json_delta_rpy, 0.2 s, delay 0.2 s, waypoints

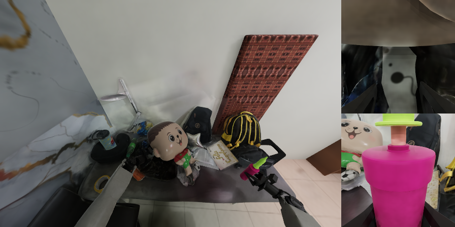R 427 -466 163, 79 61 0, 61 -79 0, 46. L 557 234 130, 63 -41 -66, -71 -64 -28, 53. Base. Camera 153 60 878, 79 1 -61, 0 -100 0

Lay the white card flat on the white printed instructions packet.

{"right": {"position": {"x": -0.1, "y": 0.0, "z": -0.1}, "rotation": {"roll": 0.2, "pitch": 0.3, "yaw": 0.1}, "grip": 0.36}, "left": {"rotation": {"roll": 0.0, "pitch": 0.1, "yaw": 0.1}, "grip": 0.53}, "base": {"forward": -0.4, "left": -0.6, "turn_left": 0.1}}
